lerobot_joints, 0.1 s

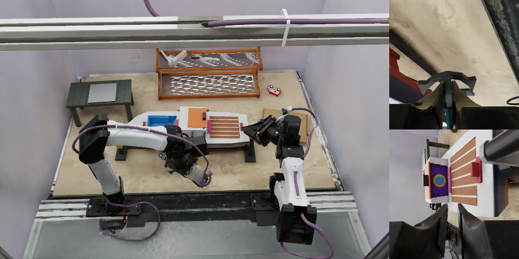R joints -8 24 20 -15 -42 59, 213 -199 192, 80 55 -25, -2 -40 -92, 16. L joints -79 84 62 -61 -16 46, 115 76 109, 28 -6 -96, -78 57 -26, 8. Camera -638 29 1172, 66 -2 -75, -4 -100 0
{"right_j1.pos": -8.3, "right_j2.pos": 23.8, "right_j3.pos": 19.7, "right_j4.pos": -14.6, "right_j5.pos": -41.7, "right_j6.pos": 59.4, "right_grip.pos": 19, "left_j1.pos": -79.2, "left_j2.pos": 84.3, "left_j3.pos": 61.7, "left_j4.pos": -60.7, "left_j5.pos": -15.5, "left_j6.pos": 46.3, "left_grip.pos": 9}

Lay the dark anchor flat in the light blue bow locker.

{"right_j1.pos": -8.3, "right_j2.pos": 23.8, "right_j3.pos": 19.7, "right_j4.pos": -14.6, "right_j5.pos": -41.7, "right_j6.pos": 59.4, "right_grip.pos": 18, "left_j1.pos": -81.2, "left_j2.pos": 73.4, "left_j3.pos": 60.5, "left_j4.pos": -58.7, "left_j5.pos": -19.7, "left_j6.pos": 53.2, "left_grip.pos": 0}
